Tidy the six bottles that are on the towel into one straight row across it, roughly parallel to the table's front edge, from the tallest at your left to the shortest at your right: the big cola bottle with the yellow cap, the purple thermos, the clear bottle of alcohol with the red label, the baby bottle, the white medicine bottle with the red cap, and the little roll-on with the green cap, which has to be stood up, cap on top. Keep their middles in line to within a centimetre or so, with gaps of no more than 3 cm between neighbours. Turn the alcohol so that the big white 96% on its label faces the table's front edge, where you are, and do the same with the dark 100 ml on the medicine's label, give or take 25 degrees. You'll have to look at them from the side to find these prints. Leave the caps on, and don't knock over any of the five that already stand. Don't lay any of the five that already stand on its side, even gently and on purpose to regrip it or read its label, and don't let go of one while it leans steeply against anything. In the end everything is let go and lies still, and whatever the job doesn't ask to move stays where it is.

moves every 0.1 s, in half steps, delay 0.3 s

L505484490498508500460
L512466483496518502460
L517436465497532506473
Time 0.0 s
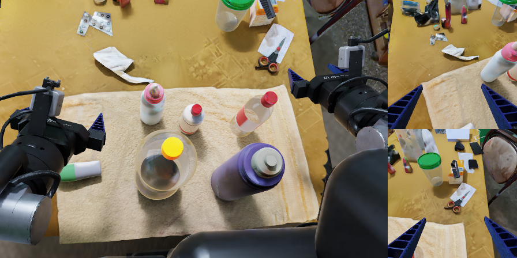C572 R595669340483557580598502520104e609666236 L466672310521559578597498476103e448642193

L526412452498544504492
L527400444502548504500
L527396444506550503500
L531398440510550495500
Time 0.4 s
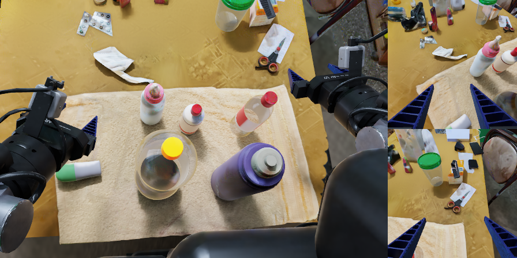C572 R595669340483557580598502520104e609666236 L472660303538561569589497454064e442634193

L535398443515550489500
L545400444515550483500
L551404442516552481500
L561418445514552479500
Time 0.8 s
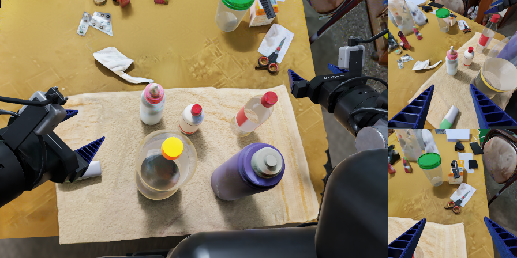C572 R595669340483557580598502520104e609666236 L481639290564555553565498424064e436626196

L571430450512552479500
L563462471507536487500
L549488490503518494500e499520540
L528500496502508498500e502518524
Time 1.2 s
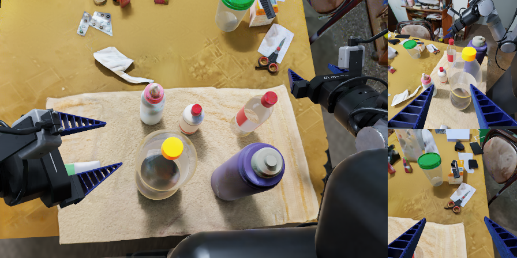C572 R595669340483557580598502520104e609666236 L494622278588539528531499405064e433627203

L510500497
hold
hold
hold
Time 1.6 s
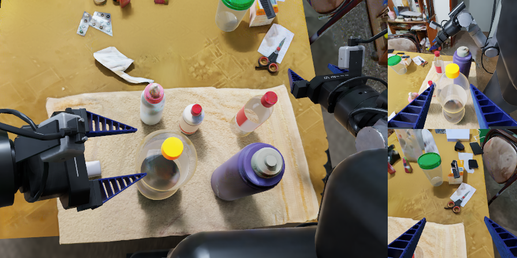C572 R595669340483557580598502520104e609666236 L500620276591536521523500403064e432629209

L514506503
L530510507
L543514508
L547518510
L543518508
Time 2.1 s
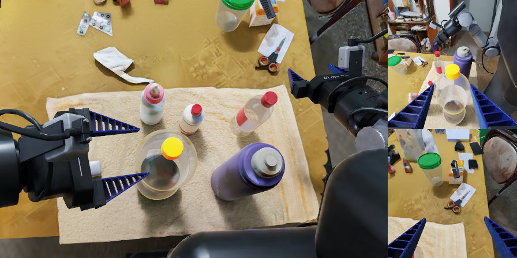C572 R595669340483557580598502520104e609666236 L503621277591536522523500403064e432629209

L536514505
L524508502
L516506501e501508512
L508504503500500502460e501508510
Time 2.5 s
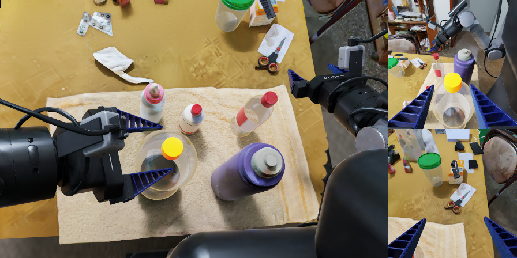C572 R595669340483557580598502520104e609666236 L511624279591536522523500403064e432630211

L504500500500500500460
L502500498500500500460
L500500500500500500469
L500500500500500500469
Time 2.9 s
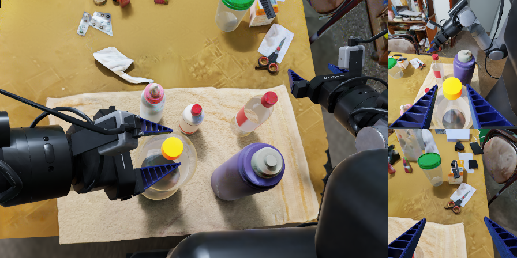C572 R595669340483557580598502520104e609666236 L513625279591536522523500403032e432631212

L500500500500500500469
L500490500
L500480500
L500468500
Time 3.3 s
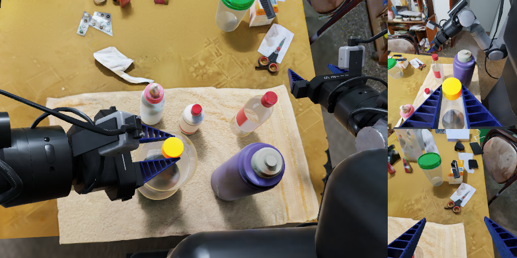C572 R595669340483557580598502520104e609666236 L513625279591536522523500403032e432631213

L500460502
L500472504
L500488504
L500494502
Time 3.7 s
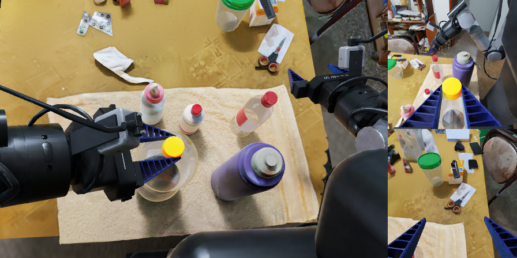C572 R595669340483557580598502520104e609666236 L513620279590537521523500403032e431629214

L500494502
L500496502
L500496502
L502496502
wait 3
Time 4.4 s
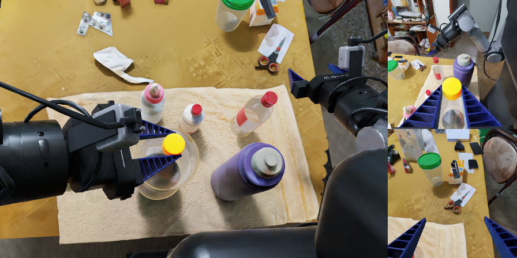C572 R595669340483557580598502520104e609666236 L513619279591536522523500403032e430628215

hold
L489498493
L475496486498498500490
L452494478498494500490
L438494469500492500490
L434494468500490500490
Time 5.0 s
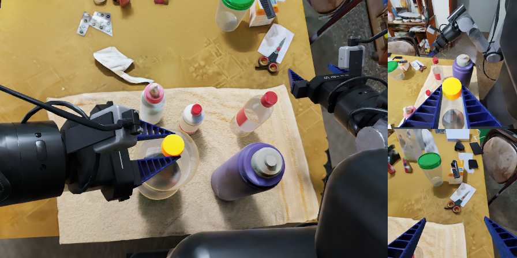C572 R595669340483557580598502520104e609666236 L511618278591537522523500403032e431629213

L436494470500492500490
L452506478500494500490
L467518487500494500490
L483530492
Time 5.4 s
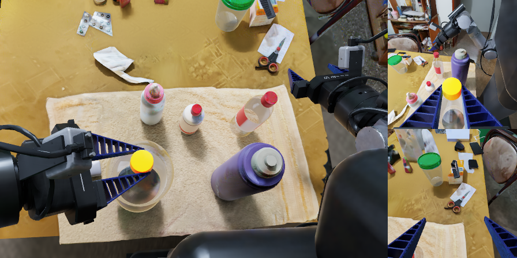C572 R595669340483557580598502520104e609666236 L499617271589537525527500404032e434632206

L490536497
L498532498e516508477
L500526498e512502481
L500514498
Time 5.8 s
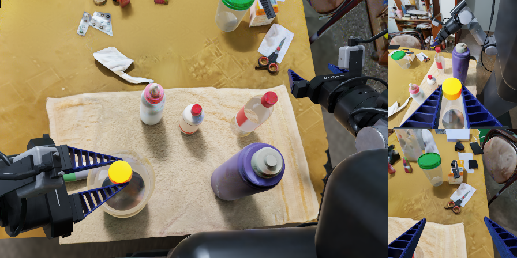C572 R595669340483557580598502520104e609666236 L495622269589537528530501405032e437634201

L500506498
hold
hold
hold
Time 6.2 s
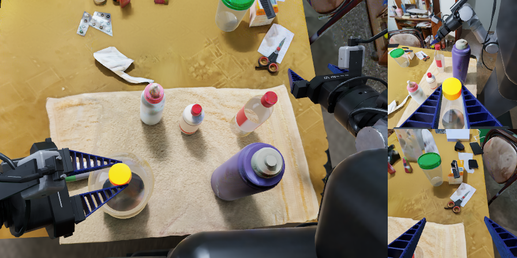C572 R595669340483557580598502520104e609666236 L495625269589537528530500405032e439636199

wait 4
L500502500500500500532
L500502500500500500532
L500500500500500500527
L500500500500500500508
hold
hold
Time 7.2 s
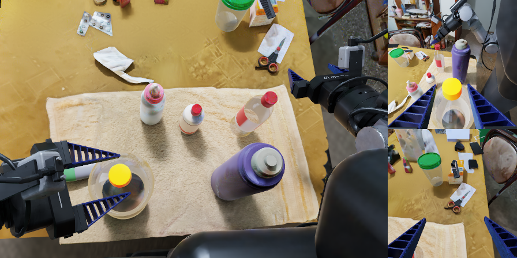C572 R595669340483557580598502520104e609666236 L495625269589536528530500405062e439636199

hold
R495490488500490500480 L486494497
R490482477500482500480 L473488492
R486464455500466498488e589482498 L452486496498496502500
R475450438500452498500e616468500 L440486501497494506500
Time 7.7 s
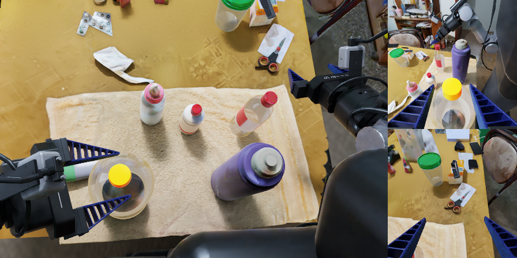C572 R594668339480557579597502523096e613665236 L494625268589536528530500404062e439635199

R478440426500444496500 L433500532495486516500
R471436419500438496500 L431514560492478523500
R469430417502436498500 L427524584487470531500
R467430417502434498500e594436526 L424530594483466535500e456416524
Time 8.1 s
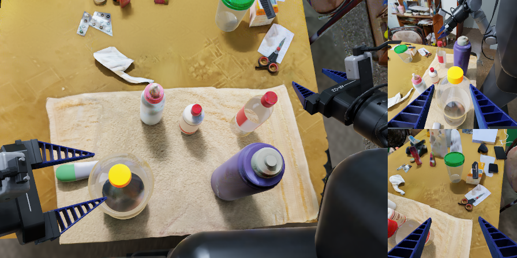C572 R588659326454558568584503554084e629660237 L483623270585542531534500406062e435629200

R467436417502434498500e594426530 L430536594481470533500e459410533
R465442415502434496500 L432540589479472528500
R460448410500434496500 L450532566484480519500
R458450408501434494500e537434557 L468522545489488511500
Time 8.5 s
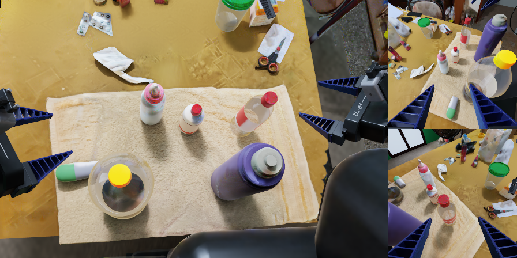C572 R580645307428558538547501588084e644649244 L467630289564564542555501416062e428617205

R456464410501438494500e534432549 L484510523496494506500
R455478414501444494500 L495500508
R461494438500462496500
R469506465502478496500e511470517
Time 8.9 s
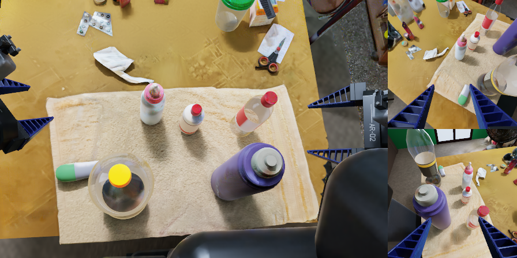C572 R571636288420560501501500600084e652638253 L460635299553573543563500422062e424607211

R483506485500490498500e516476501
R497504494
hold
hold
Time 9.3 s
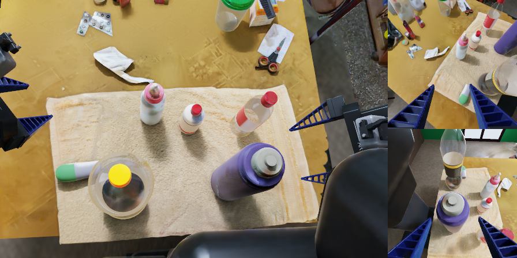C572 R564635279423562486482500598084e653632259 L460635299553574543563500422062e424607211

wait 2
R488508497
R476518494
R464526493
R461530491e496506500
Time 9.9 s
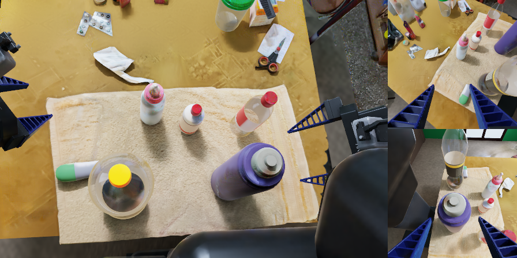C572 R563636279423562486482500598084e654631259 L460634299553573543563500422062e424607211

R465526491e498502498
R473524492
R480516494
R486510497
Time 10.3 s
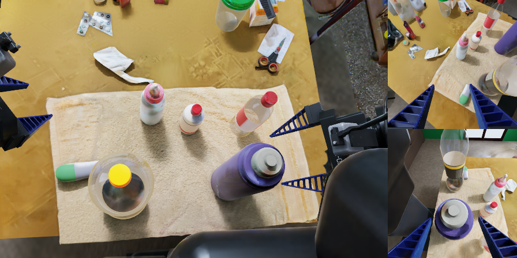C572 R556641278423562486482500598084e652633260 L460634299553573543563500422062e424607211

R494504499502500502460
R498500500502500502460
R500500500500500500460
R498500500500500500460
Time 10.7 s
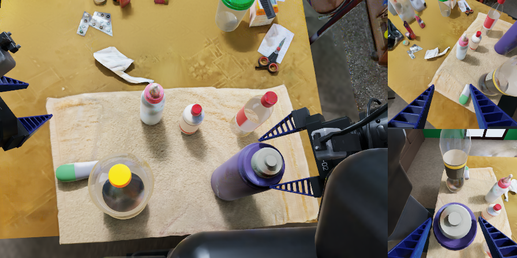C572 R554644277423562486482500598071e651634260 L460634299553573543563500423062e424607211

R498500502500500500460
R500500500500500500460
R500490500
R500480500
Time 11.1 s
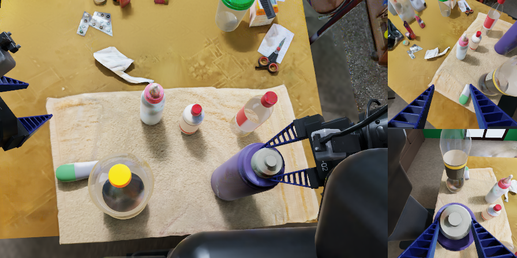C572 R553644277423562486482500598053e651634261 L460634299553573543563500423062e424607211

R498466502
R498460504
R500474502
R500490502
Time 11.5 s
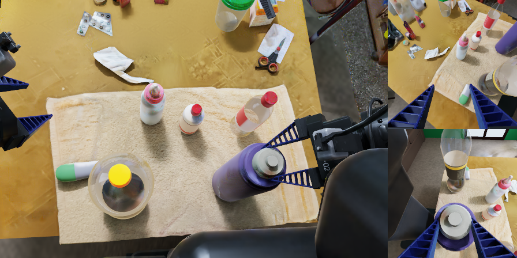C572 R554641277423562485482501598053e651632262 L460634299553573543563500423062e424607211

hold
R498496500
R498496500
hold
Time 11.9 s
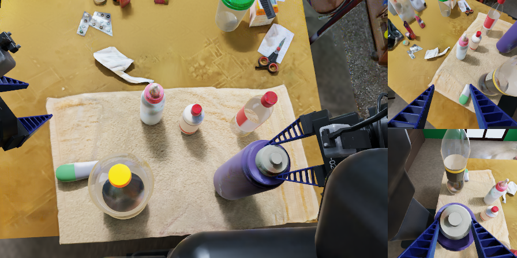C572 R553638277423562486482500598053e651630265 L460634299553573543563500423062e424607211

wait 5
R486498497
R474498494500496500490
R449496488502490500490
R431496486500488500490
R412492478502484502490
R400494475500484500490
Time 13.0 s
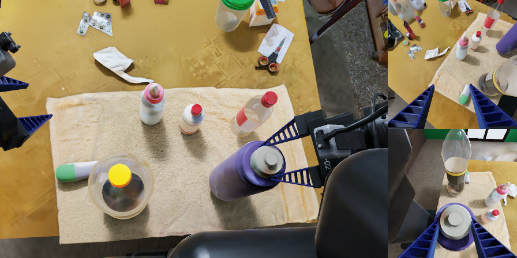C572 R548637276424562484480500598053e646630270 L460634299553573543563500423062e424607211

R406494476500484500490
R421498479500486500490
R445510487502492500490
R461520491500494500490
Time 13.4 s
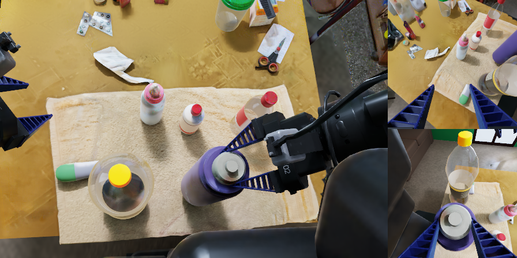C572 R529635271425562476469500595053e632629282 L460634299553573543563500423062e424607211

R480532496e478524494
R490536497e491530485
R498532498
R498524498
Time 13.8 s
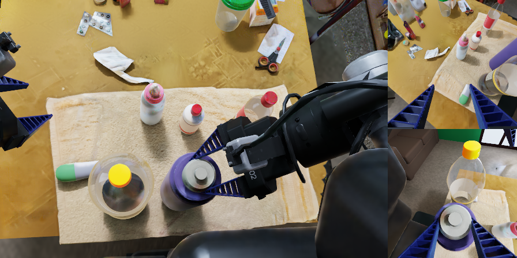C572 R520639270426561473465500594053e623630286 L460634299553573543563500423062e424607211

R498512498
R500504498
hold
hold
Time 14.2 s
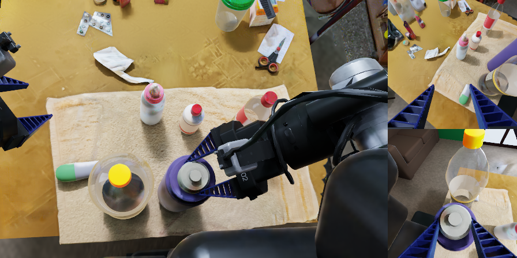C572 R520644270426562472465500594053e623633284 L460634299553573543563500423062e424607211

hold
R498500500502500500531
R498500500502500500531
R500502500500500500526
R502504500500500498507
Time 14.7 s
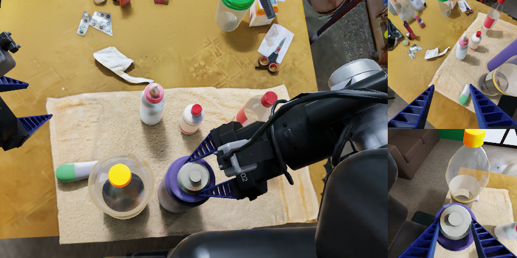C572 R520643269426562473465500594057e623633284 L460634299553573543563500423062e424607211

R502504500
hold
hold
R504488500
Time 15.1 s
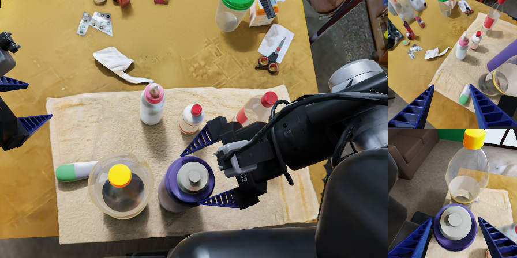C572 R520643269426562473465499594083e623633284 L460634299553573543563500423062e424607211

R506474503
R513462511502498498500
R521460518503494494500
R529482535507486485500
R536504549512480477500
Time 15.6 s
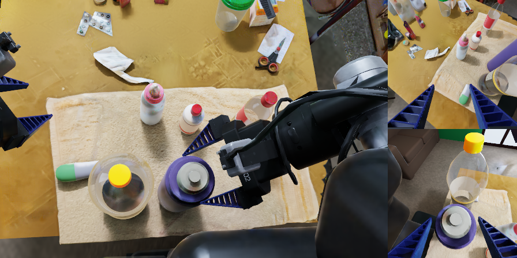C572 R521639270427562472464500593083e622630286 L460634299553573543563500423062e424607211

R534534569517476465500
R531554581524472456500
R521566586528476452470e445414535
R511568587532480451470e437414527
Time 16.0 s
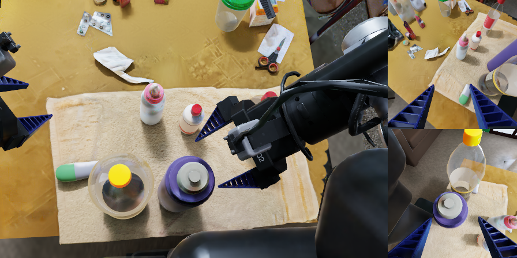C572 R528640279443576469451499587083e618619292 L460634299553573543563500423062e424607211

R506574595536484453482
R498578594534486457500
R499578586527488464500
R497576578525490470500e436472497
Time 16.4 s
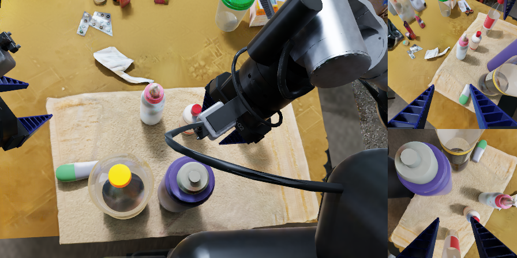C572 R531654298477596483437499578054e605606297 L460634299553573543563500423062e424607211

R499560554516496481500e460474497
R503544534509498489500
R503524514504500494500
R500508502
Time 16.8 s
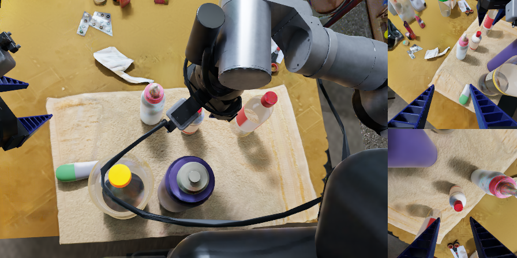C572 R530669313498600499431500573054e593602297 L460634299553573543563500423062e424607211

hold
hold
hold
R498514500
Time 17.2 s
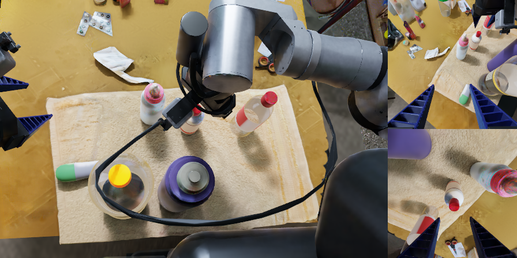C572 R530672315500600500431500573054e590602297 L460634299553573543563500423062e424607211

R498528498
R498542496
R498546496e500506500
R500542498e500502500
R504532502
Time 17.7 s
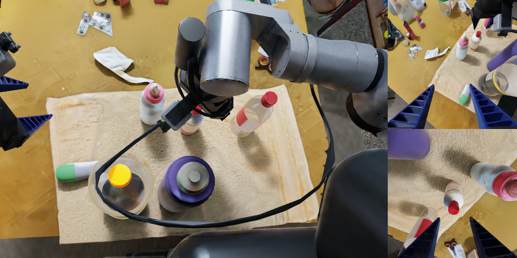C572 R530677315500600501431499572054e590603297 L460634299553573543563500423062e424607211

R502522502
R500516498
R500508500500498502460
R502504500498498502460
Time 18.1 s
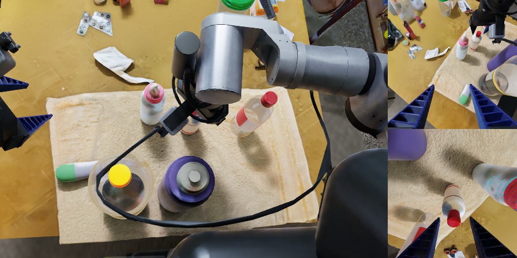C572 R530684314500600501431500573054e590605297 L460634299553573543563500423062e424607211

R502500500498500500460
R500500500500502500477
R500500500500502500478
R500500500500500500478
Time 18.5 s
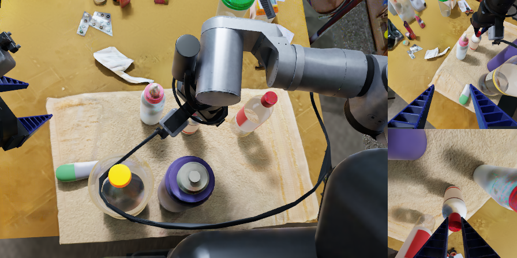C572 R530685314500600500431500572023e590605297 L460634299553573543563500423062e424607211

R502490500
R500480500
R500468500
R498462500
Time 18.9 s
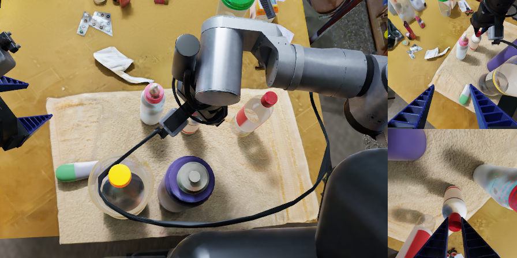C572 R530684314500600500431500572023e590605297 L460634299553573543563500423062e424607211

R498476502e500476502
R498490502e500484502
hold
hold
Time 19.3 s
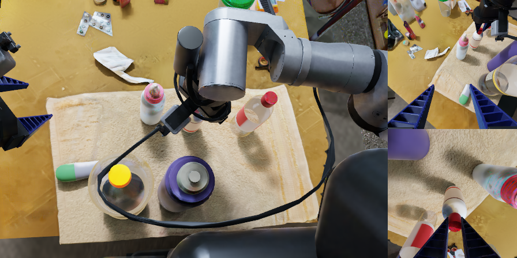C572 R530679314499600500431500572023e590602297 L460634299553573543563500423062e424607211

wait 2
R511500491500512500490
R522498482500524500490
R543498464500542500490
R556496451500558500490
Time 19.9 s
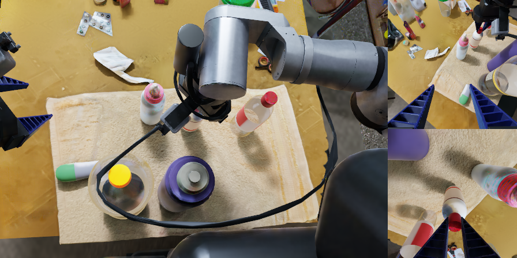C572 R530678314499600501434499575023e592601297 L460634299553573543563500423062e424607211

R567498442498562500490
R570498438498560502490
R569498440498556500490
R565498441500554500490
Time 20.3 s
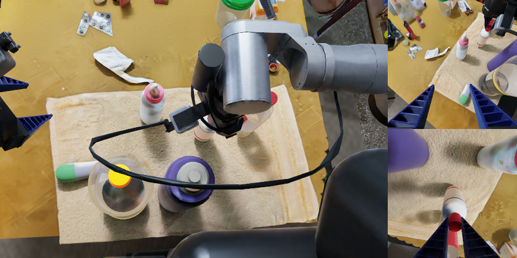C572 R541678305500600501469499595023e602601298 L460634299553573543563500423062e424607211

R565498443500554500490
R565498443500556500490e563486487
R565498443500562502490e566486484
R567498446500568502490
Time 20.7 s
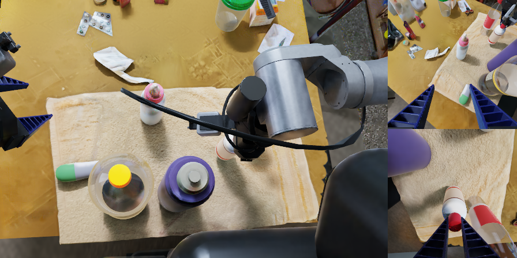C572 R556677294500600501512499599023e615600296 L460634299553573543563500423062e424607211

R563500447498572500490
R556498453498572500490
R552502458500572502490
R547504462500572502490
